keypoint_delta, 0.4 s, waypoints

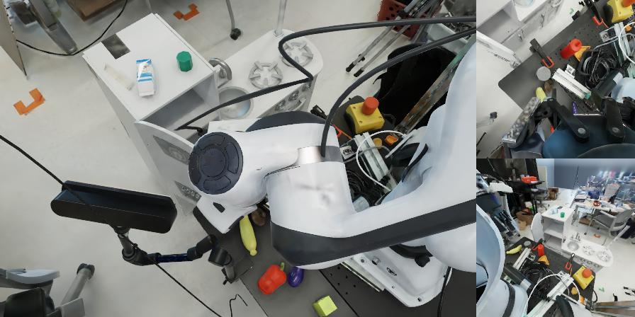R 50 661 255, 23 93 28, 97 -22 -7, 63. Camera 1212, -2 90 44, 100 2 0

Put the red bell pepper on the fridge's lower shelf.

R536513449493507481478476579
